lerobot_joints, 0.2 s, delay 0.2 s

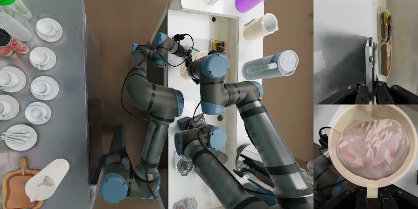R joints 78 -106 133 -122 -102 69, 363 -268 310, 4 -25 -97, -99 -15 0, 20. L joints -122 -169 -58 -40 27 -4, 472 -469 11, -44 -79 -44, -21 -38 90, 10. Camera 353 87 972, -13 -20 -97, -33 -92 23
{"right_j1.pos": 78.2, "right_j2.pos": -106.1, "right_j3.pos": 133.0, "right_j4.pos": -122.4, "right_j5.pos": -102.2, "right_j6.pos": 68.9, "right_grip.pos": 23, "left_j1.pos": -122.3, "left_j2.pos": -168.6, "left_j3.pos": -58.1, "left_j4.pos": -40.4, "left_j5.pos": 26.7, "left_j6.pos": -3.9, "left_grip.pos": 12}

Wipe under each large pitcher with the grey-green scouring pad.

{"right_j1.pos": 78.2, "right_j2.pos": -106.1, "right_j3.pos": 133.0, "right_j4.pos": -122.4, "right_j5.pos": -102.2, "right_j6.pos": 68.9, "right_grip.pos": 0, "left_j1.pos": -120.9, "left_j2.pos": -163.0, "left_j3.pos": -65.9, "left_j4.pos": -41.1, "left_j5.pos": 27.0, "left_j6.pos": -0.9, "left_grip.pos": 0}
